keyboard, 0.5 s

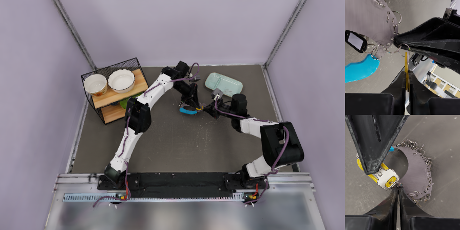R 144 853 514, -81 29 51, 53 0 84, 4. L 105 823 512, 74 62 -25, 60 -78 -18, 4. Camera 960, -3 87 49, 100 3 0

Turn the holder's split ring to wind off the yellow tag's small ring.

R> x4 L> a1 f1 s3 q6 x4
